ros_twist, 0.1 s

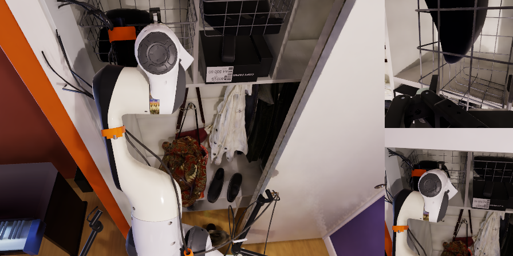R 446 85 1312, 90 9 -43, 43 4 90, 86. Camera -241 8 1720, 64 -2 -77, -3 -100 0

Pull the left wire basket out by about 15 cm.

twist: {linear: {x: -0.120, y: -0.004, z: 0.038}, angular: {x: 0.04, y: -0.10, z: 0.02}}
gripper: {position: 0.086}
